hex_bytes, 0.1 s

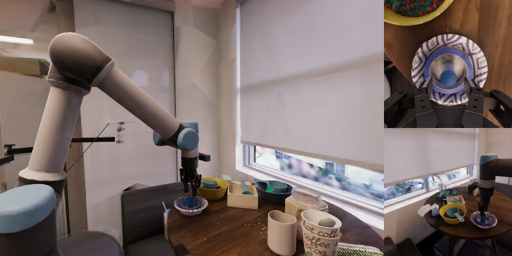R -12 326 799, -1 100 -1, 57 0 -82, 50. Camera 414, 0 6 100, 100 1 0

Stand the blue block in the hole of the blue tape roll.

7C280B71780080080000A
